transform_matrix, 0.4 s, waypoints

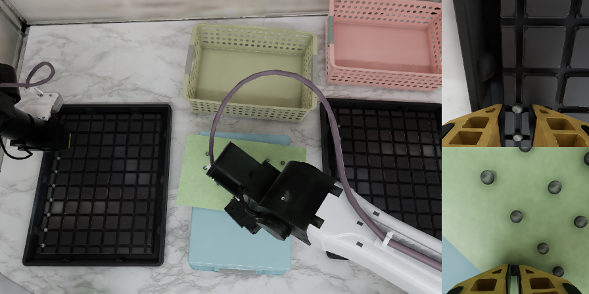R 231 -15 101, 14 13 -98, 69 -73 0, 7. L 388 411 32, 12 0 -99, -3 -100 0, 19. Camera 145 32 694, 32 0 -95, -3 -100 -1
right matrix: 0.715 0.685 0.140 0.231 0.673 -0.728 0.129 -0.015 0.191 0.002 -0.982 0.101; gripper: 0.007
left matrix: 0.993 -0.030 0.116 0.388 -0.030 -1.000 0.001 0.411 0.116 -0.004 -0.993 0.032; gripper: 0.019

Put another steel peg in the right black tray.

right matrix: 0.715 0.685 0.140 0.231 0.673 -0.728 0.129 -0.015 0.190 0.002 -0.982 0.106; gripper: 0.002
left matrix: 0.992 -0.048 0.120 0.387 -0.049 -0.999 -0.001 0.408 0.120 -0.005 -0.993 0.045; gripper: 0.018
